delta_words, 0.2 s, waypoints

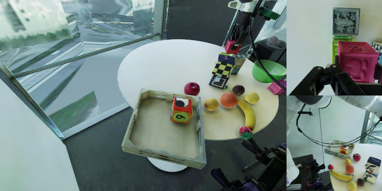R 482 348 706, 4 100 -2, -18 -1 -98, 50. Camera 518, 0 72 69, 100 0 0

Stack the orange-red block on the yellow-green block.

R left 4 up 5 away 10 tipaway 1 tipleft 2 close 40
